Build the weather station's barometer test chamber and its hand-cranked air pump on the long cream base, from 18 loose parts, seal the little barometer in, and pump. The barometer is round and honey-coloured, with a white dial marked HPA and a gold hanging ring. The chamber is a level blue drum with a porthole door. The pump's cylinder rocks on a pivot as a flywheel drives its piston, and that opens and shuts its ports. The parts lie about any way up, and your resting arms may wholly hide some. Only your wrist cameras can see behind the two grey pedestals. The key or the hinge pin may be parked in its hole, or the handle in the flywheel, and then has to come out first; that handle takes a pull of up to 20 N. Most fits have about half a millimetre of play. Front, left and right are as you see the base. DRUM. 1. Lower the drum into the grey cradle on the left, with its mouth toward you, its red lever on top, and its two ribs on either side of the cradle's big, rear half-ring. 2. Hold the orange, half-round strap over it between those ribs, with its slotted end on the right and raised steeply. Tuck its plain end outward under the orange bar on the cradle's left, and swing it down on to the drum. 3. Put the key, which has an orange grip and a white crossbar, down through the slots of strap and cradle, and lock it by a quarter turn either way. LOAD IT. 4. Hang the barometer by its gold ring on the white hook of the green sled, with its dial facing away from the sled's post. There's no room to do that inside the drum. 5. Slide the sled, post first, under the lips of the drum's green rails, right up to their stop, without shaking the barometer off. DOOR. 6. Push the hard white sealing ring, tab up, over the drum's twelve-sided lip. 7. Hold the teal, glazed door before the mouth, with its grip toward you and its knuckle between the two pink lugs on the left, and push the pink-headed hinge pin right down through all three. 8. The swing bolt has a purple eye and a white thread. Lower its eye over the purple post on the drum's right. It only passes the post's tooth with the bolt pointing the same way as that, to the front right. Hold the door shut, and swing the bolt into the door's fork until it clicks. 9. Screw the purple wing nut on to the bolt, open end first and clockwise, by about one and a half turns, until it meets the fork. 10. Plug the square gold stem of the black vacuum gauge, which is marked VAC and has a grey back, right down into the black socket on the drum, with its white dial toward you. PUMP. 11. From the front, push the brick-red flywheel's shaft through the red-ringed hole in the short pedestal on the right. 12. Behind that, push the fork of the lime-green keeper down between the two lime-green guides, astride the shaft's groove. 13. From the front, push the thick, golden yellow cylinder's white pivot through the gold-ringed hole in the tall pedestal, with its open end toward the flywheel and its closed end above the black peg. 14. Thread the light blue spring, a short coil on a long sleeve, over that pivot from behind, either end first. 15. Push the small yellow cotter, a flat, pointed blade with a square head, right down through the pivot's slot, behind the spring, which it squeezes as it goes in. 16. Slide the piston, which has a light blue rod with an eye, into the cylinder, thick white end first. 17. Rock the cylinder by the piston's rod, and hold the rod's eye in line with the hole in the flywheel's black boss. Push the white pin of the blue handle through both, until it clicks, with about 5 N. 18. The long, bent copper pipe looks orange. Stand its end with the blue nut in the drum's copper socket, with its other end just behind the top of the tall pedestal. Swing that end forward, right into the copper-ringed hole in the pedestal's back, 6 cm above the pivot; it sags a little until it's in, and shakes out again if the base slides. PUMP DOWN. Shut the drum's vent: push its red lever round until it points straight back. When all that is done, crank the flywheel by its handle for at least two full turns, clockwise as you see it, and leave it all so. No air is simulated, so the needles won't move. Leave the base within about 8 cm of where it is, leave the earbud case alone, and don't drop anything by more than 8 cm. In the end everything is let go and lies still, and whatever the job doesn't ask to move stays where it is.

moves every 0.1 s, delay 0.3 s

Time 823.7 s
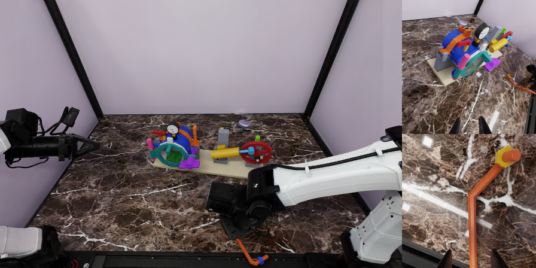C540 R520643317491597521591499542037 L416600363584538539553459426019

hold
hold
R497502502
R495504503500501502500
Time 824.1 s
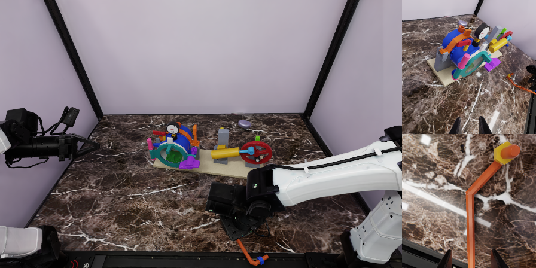C540 R521643317492597521591498542037 L416600363584538539553459426019

R495506504
R494507505500501503500
R495509505501501503500
R496510505
R498513504
R501515505
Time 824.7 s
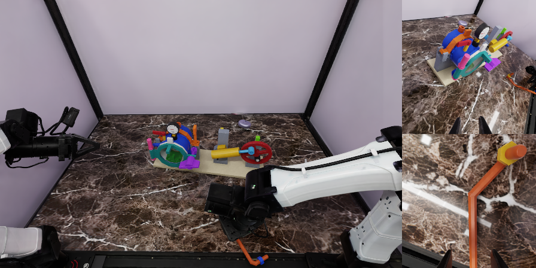C540 R519644317491597521591499542037 L416600363584538539553459426019

R503516505
R504517505
R504516505
R505517505500501499500
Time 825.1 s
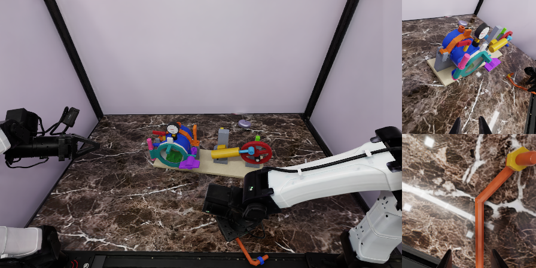C540 R517646318489597522591501542037 L416600363584538539553459426019

R506514505
R507514505500501498500
R507514505
R507513505
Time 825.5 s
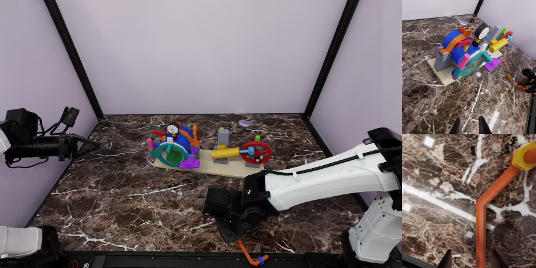C540 R517649318490597522591500542037 L416600363584538539553459426019

R507512504
R507509504
R506508504
R507508504
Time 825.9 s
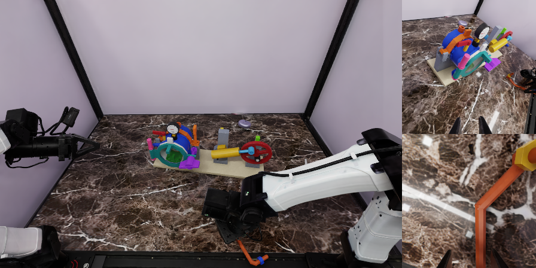C540 R518650318490597521591500541037 L416600363584538539553459426019

R507508504
R506506503
R503503502
hold
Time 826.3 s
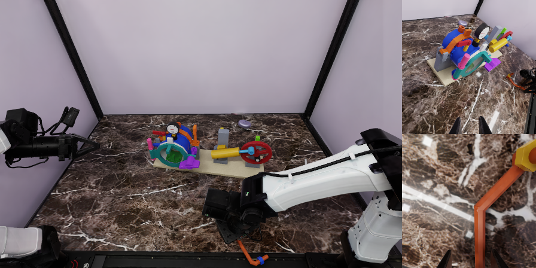C540 R519651319491597521591499541037 L416600363584538539553459426019

hold
R500500500500500500464
R500500500500500500464
R500500500500500499479
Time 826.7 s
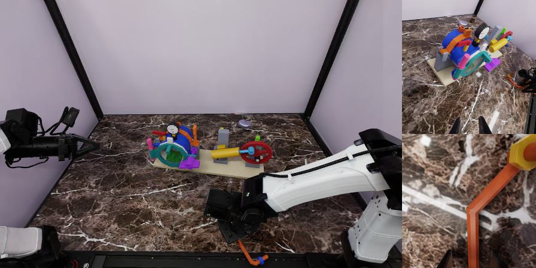C540 R519652319491597521591499541037 L416600363584538539553459426019

R501500500500500499492
R500500500500500499492
R500500500500500500492
hold
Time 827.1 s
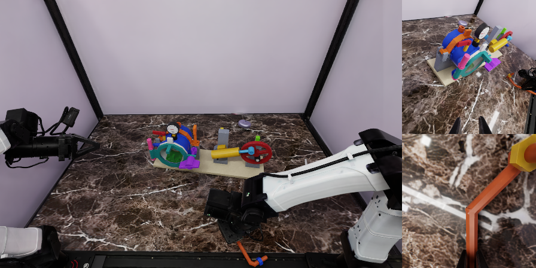C540 R519652319491597522591499541009 L416600363584538539553459426019

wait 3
R500487500
R500475500
R492463505500502504492
R482452510501503509492
R481456511502503511492
R477458514503505513492
R474462516503505515492
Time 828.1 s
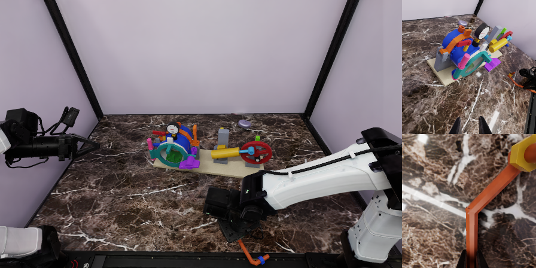C540 R518648320492597521591499541009 L416600363584538539553459426019

R469462520504506517492
R466458524504508520492
R463455525505508522492
R461452526505508523492
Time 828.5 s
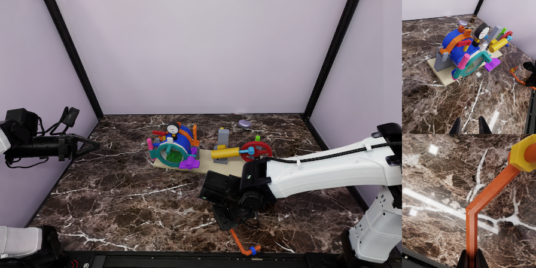C540 R513640325484596524592506538009 L416600363584538539553459426019

R461448527506508524492 L504496504501501503500
R462446528506508525492 L507492507503502506500
R464447528506508525492 L510488510504503509500
R466445529507508525492 L513491517506503513500
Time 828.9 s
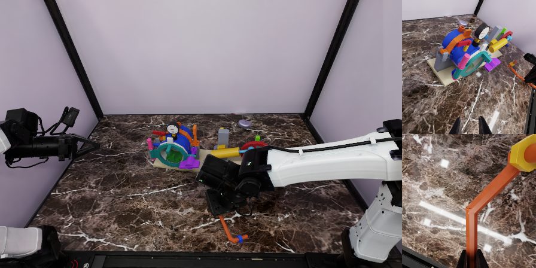C540 R505632332473592529593517532010 L416600363584538539553459426019

R466442530507508526492 L514498522508502515500
R467440529507508526492 L514506525508501516500
R468438531508508527492 L515507530510499516500
R470437531508508527492 L517504534513498517500
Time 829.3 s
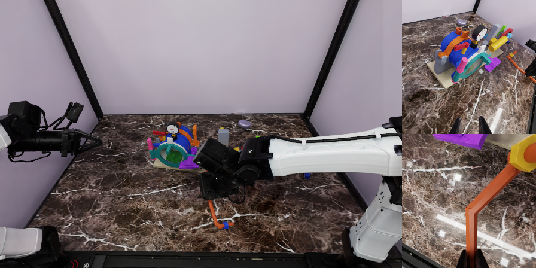C540 R498624339462585535592530527010 L420597365582543537552466422019

R472440530508508526492 L516500534514497516500
R473438532509508527492 L520495537517495514500
R474436534510508528492 L524490540519493512500
R477441530509507526492 L523487538519493510500
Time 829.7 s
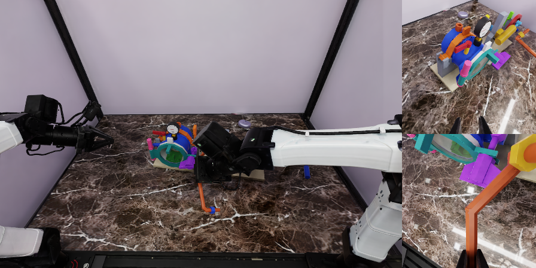C540 R492613348451575543587544522010 L428601371577552538553481417019

R479441531510508527492 L526482536520492507529
R479442531510507527492 L527478536521490504529
R481443530510507527492 L529475533521490502519
R484445532511507527492 L532472529521490499500
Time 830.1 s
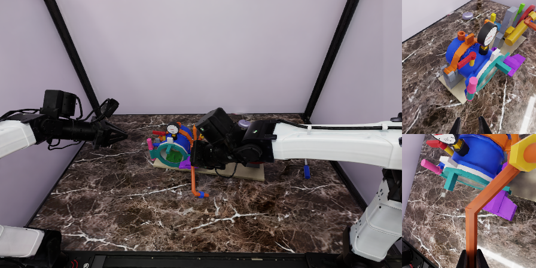C540 R488606356444566550581554520010 L435600378572553545555496416028

R485447532511507527492 L532470527521489496500
R487450530511507526492 L532469523520489495500
R490455529511507525492 L533467518520489492500
R493458528511507525492 L532466514519488489500
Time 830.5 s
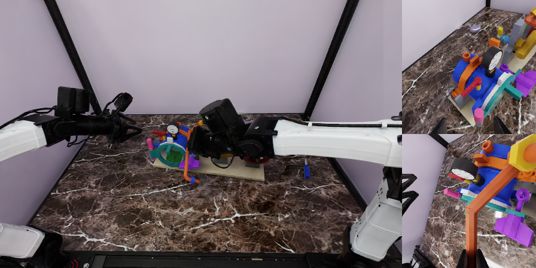C540 R485597364437551558572566520010 L446595383570546555557511419047

R496461526510507524492 L529467511517488488500
R500460527511507525492 L529465507516489485500
R503458528512507526492 L528462503516489483500
R504459524512506524492 L523466502514489483500
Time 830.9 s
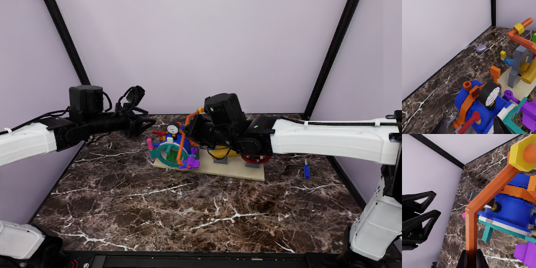C540 R484590372434536565562575521010 L458587385570532564561519423047

R507456523513506526492 L524465496513490480500
R510454522514506528492 L523463493512490478500
R509457517512505525492 L517468493510491480500
R513456516513505525492 L516468489509491477500
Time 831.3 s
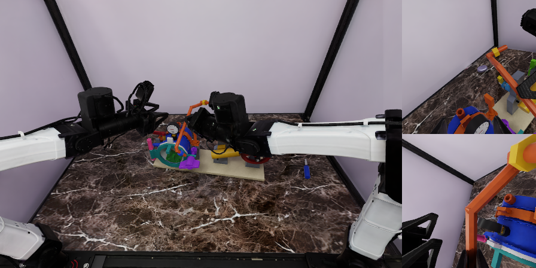C540 R485586380434521572552582524010 L468580383571517569566520427047

R516454515514505525492 L514469486508491475500
R514460509512504521492 L515482481507492473500
R510466505509503517492 L512492480506493473500
R505472500507501513492 L502496487504493478500
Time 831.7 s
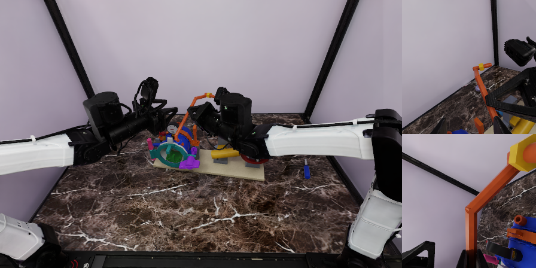C540 R488581386435505576540587529010 L476573379570500572571514431047

R503475497506500510492 L494497494504493483500
R502480497505500509492 L490494498504493486500
R502482497504500508492 L490497498504494488500
R502484497503500507492 L493504498502496491500
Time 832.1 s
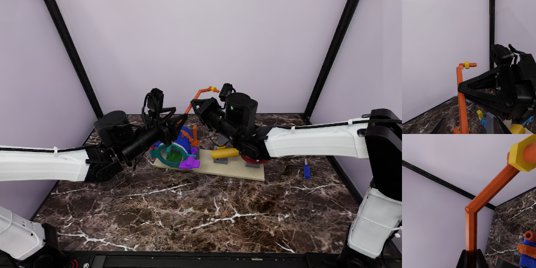C540 R490576388438496578534589532010 L482576373568489572573505432047

R501488497502499505492 L494505497501497493500
R501492498502499503492 L495503497501497494500
R501495498 L495502497502497494500
R500497498 L495504497501497494500
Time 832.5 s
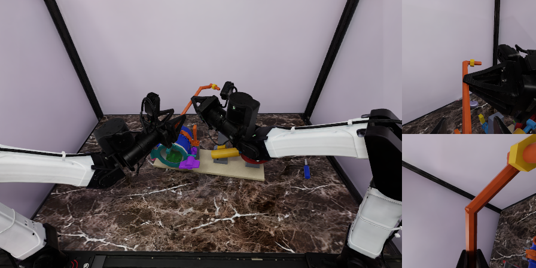C540 R490573388438490578529589534010 L480578373566484574575502434047

R500498498 L496505496501497495500
L496502496501497495500
L496498497501497495500
L496497497501498495500
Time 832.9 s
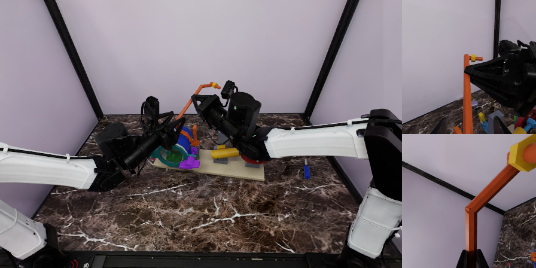C540 R490572388438488578527590535010 L480580373565483574575502434047

L496497498501498496500
L496498498500498496500
L496498498500497496500
L497499498500498497500
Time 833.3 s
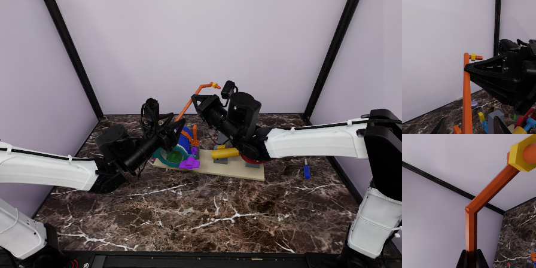C540 R490573388438488578528590535010 L480580373565482574575501434047

L498499498
hold
hold
hold
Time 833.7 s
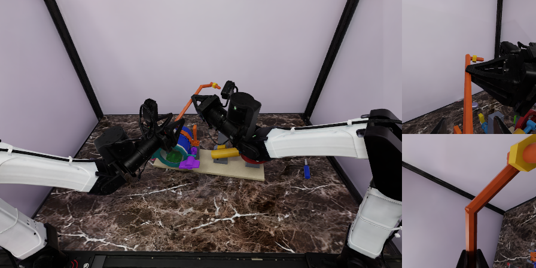C540 R490573388438488578528590535010 L479580372563480575576499435047

hold
hold
hold
hold
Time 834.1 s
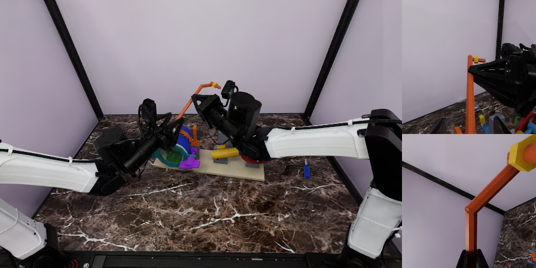C540 R491572388438488578527590535010 L479579372562479575577499436047

hold
hold
hold
hold
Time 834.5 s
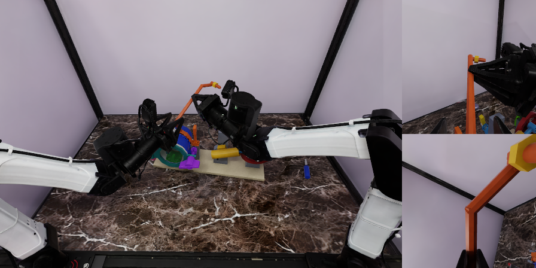C540 R491572388438488578528590535010 L479580372562479575577499436047

L506501507499501502500
L510502513499501503500
L511501515499501503500
L512492515
L509483514502501498500
L507480515502500497500
L505482516502500497500
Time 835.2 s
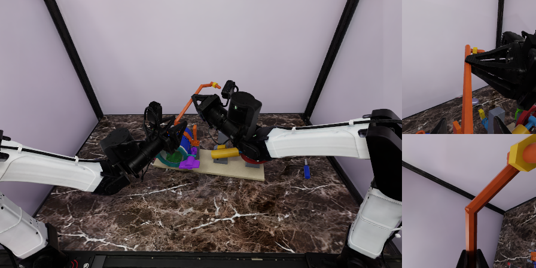C540 R490572388438489578528590535010 L482584374564485575576500435047

L505483515502500498500
L503484513
L503484512
L503484512502500498500
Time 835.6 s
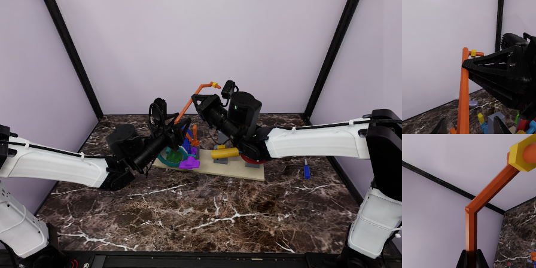C540 R490572388438489578528590535010 L484582377564483575576500435047

L503485512
L502485510
L500486508
L499486507
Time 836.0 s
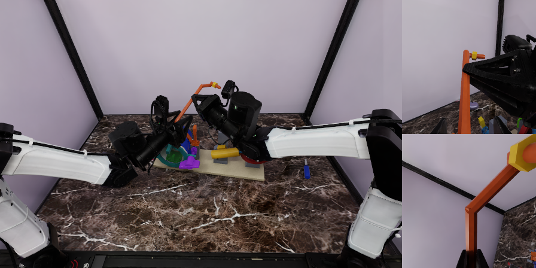C540 R490572388438489578528590535010 L486581378563483575576500436047

L499486507
L499486507
L499487506
L500493503
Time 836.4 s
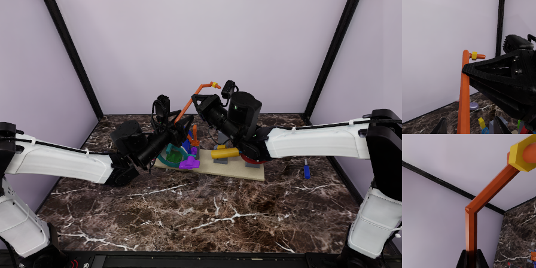C540 R490572388438489578528590535010 L486581379563483575576500436047

L501498501
hold
hold
hold
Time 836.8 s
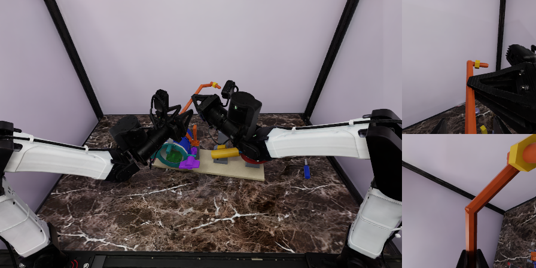C540 R490572388438489578528590535010 L486578380563481575576499436047

hold
L499499500500499499460
L499500500500499500460
L499500500500499500467
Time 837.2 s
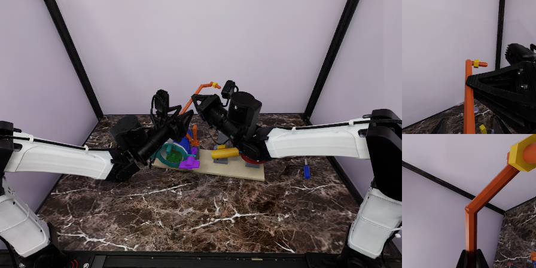C540 R490572388438489578528589535010 L486578380563481575576499435040

L500499500500500500491
L500500500500500500492
L500500500500500500492
hold
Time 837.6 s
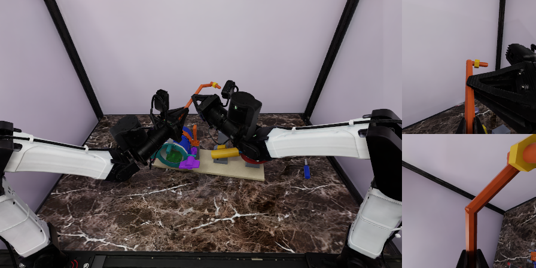C540 R490572388438489578528589535010 L486578381563481575576499436009

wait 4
R500500500500500500516
R500500501500500500516
R500500501500500500515
hold
hold
hold
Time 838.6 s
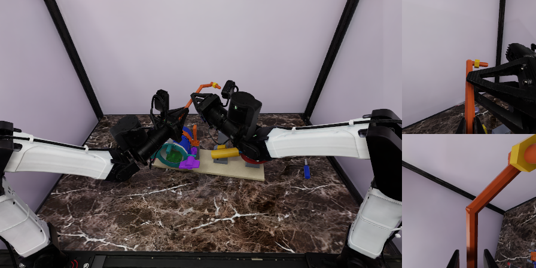C540 R490572388438489578528589535024 L486578381563481575576499436009

R503500494
R507499489500501501500
R507499489
R511496489
R510493488
R510496487
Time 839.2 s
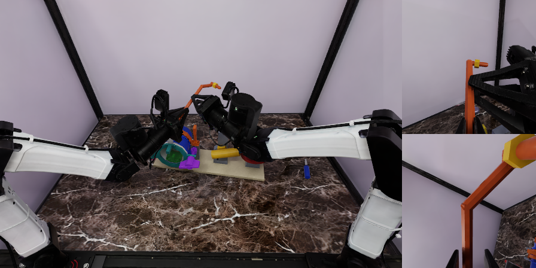C540 R492574386438490578529589534024 L486578381563481575576499436009

R507495490
R506494491501501502500
R506494491
R507496489
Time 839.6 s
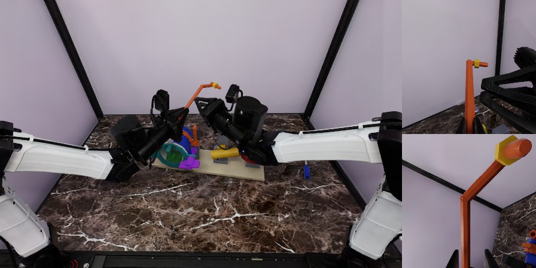C540 R494574384438490578528589534024 L486578381563481575576499436009

R508496489
R507495491501501501500
R505495494
R503495496
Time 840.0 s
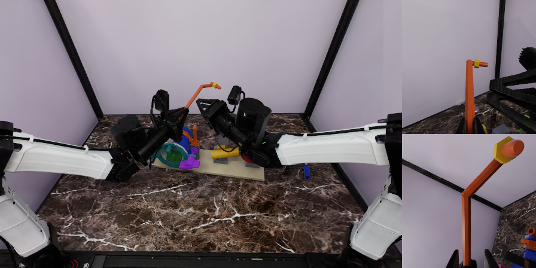C540 R495575382437490577529589534024 L486578381563481575576499436009

R502497497
R502498497
R502498497
R501497497
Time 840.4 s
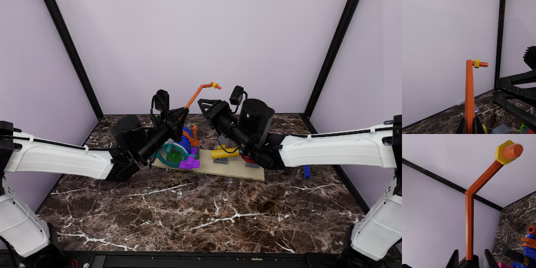C540 R496574381438490577528589535024 L486578381563481575576499436009

R501496498
R501497499
R501498500
hold
hold
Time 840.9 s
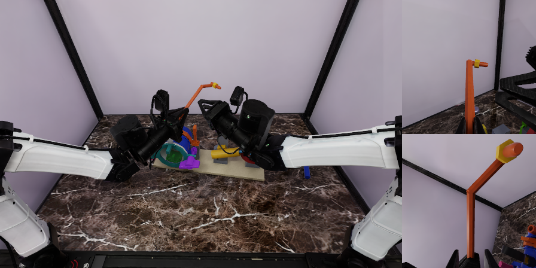C540 R496573380438489578528589535024 L486578381563481575576499436009

hold
R509507509501500493500
R517513518502501485500
R527520524503501478500
R532526528502501472500
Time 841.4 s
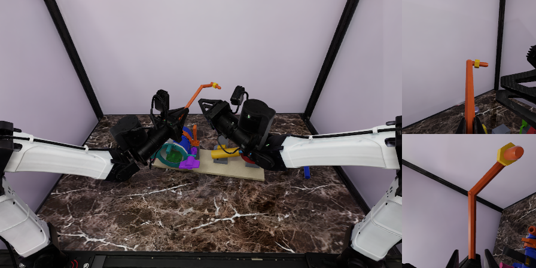C540 R497573380438489578529589535024 L486578381563481575576499436009

R533533525501499469500
R531538520500496468500
R519533511498495475500
R520535508497494476500 L510495509500503505492
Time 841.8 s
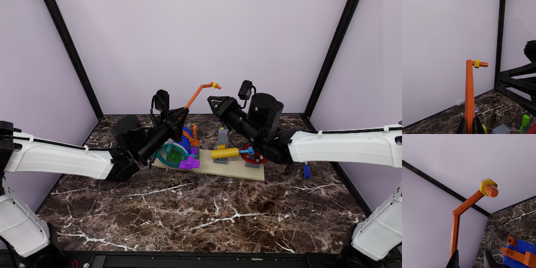C540 R508576389441498580549579538024 L486578381563481575576499436009

R521534506496494476500 L521492519500506511492
R522531506497494479500 L525493522500507513492
R531532507496495478500 L528502525499509519492
R534534505496494477500 L530514524497511524492
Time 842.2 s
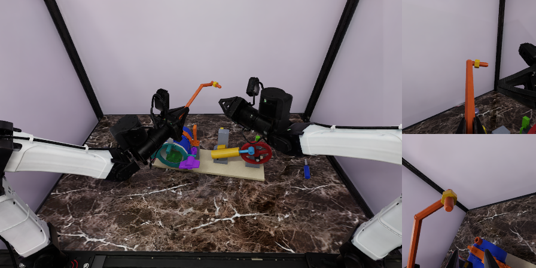C540 R514582391439510579562568539024 L487574382564480574576500434009

R530533502495493479500 L528518521496511524492
R533533499494492479500 L524517520496512524492
R534534495493491480500 L521519517495513524492
R535534494493491480500 L520518516495513523492
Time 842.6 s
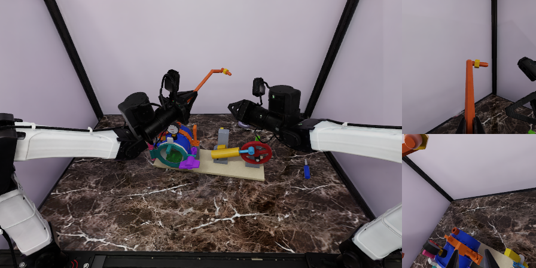C540 R525587394441522578573556540024 L495568391571485569570509429009

R537534489492490481500 L516520515494513522492
R537534485491488482500 L513523512494514522492
R539535482490487483500 L511524511493515521492
R539533477490487485500 L507526509493516520492
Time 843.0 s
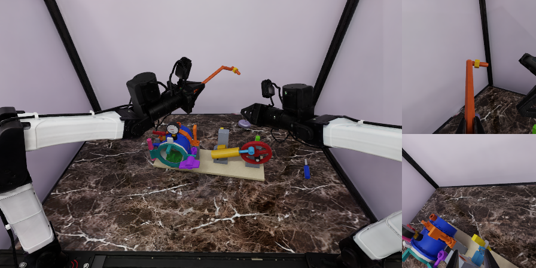C540 R537593394442533574580544542024 L500565397579496562561518423009

R538532472489486487500 L505528507492517519492
R536531467489485488500 L503531504492517519492
R523524473490487492500 L502529500493514515492
R521522470490487495500 L500532498492514514492
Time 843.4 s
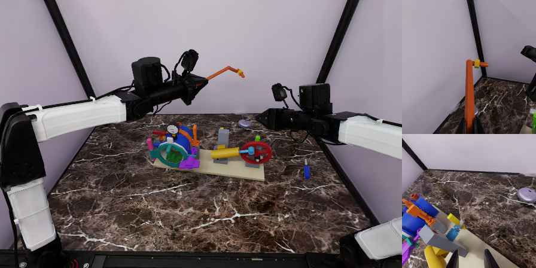C540 R550598391443545568582534546024 L502566402585508552549523416009

R521521465490486497500 L497535497492515513492
R527519460490486498500 L496534500492517513492
R522515467491489500500 L495530500493514510492
R516510463492488503500 L493533498492515509492
